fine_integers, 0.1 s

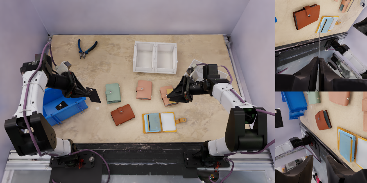R 256 -145 142, 20 86 -48, -9 -47 -88, 22. L 239 227 205, 20 -68 -71, 38 -61 69, 0. Camera -162 10 959, 48 0 -88, 0 -100 0
25597,-14487,14208,-20606,2127,-1505,2158,23858,22696,20505,22905,5620,449,31

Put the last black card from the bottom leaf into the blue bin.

26291,-17585,13114,-21217,992,-552,2200,23764,26515,20293,24216,6920,120,0
